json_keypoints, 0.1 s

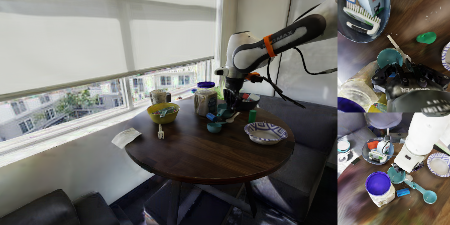R 653 -110 55, 9 -8 -99, -83 55 -12, 30. Camera 295 642 374, 68 -63 -37, -70 -71 -7
{"arm": {"points": [642.0, -101.1, 173.7, 673.7, -123.9, 57.6, 632.5, -96.8, 51.6]}}

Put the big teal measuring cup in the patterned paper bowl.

{"arm": {"points": [639.1, -101.4, 168.4, 673.2, -124.8, 53.1, 632.2, -97.6, 46.1]}}
